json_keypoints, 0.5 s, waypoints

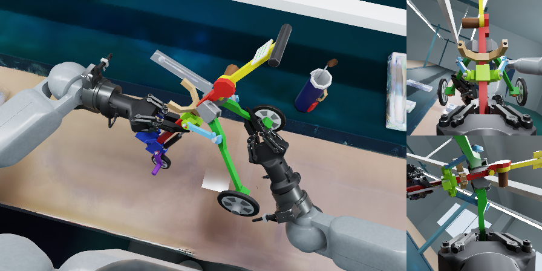R 421 -54 353, 65 66 38, 31 -69 65, 10. L 356 63 349, -12 -99 7, -92 14 36, 14. Camera 136 -28 1060, 28 7 -96, 24 -97 0
{"right": {"points": [342.5, -133.1, 307.9, 416.0, -44.0, 343.5, 425.4, -64.5, 363.0]}, "left": {"points": [369.9, 182.1, 340.5, 339.8, 65.6, 355.0, 371.2, 60.9, 342.9]}}

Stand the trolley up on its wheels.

{"right": {"points": [342.5, -132.6, 308.2, 413.9, -38.9, 339.6, 427.6, -69.2, 368.2]}, "left": {"points": [370.0, 181.6, 339.1, 345.0, 64.4, 351.5, 366.2, 61.2, 343.4]}}
